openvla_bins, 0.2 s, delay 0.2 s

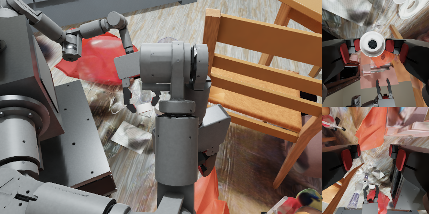R 76 217 734, 2 65 76, -92 31 -24, 106. L -77 5 1230, 28 96 6, 96 -28 -5, 57. Camera 1179, 0 -65 -76

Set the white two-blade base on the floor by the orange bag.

128 128 128 128 128 128 255 130 125 74 77 124 108 110
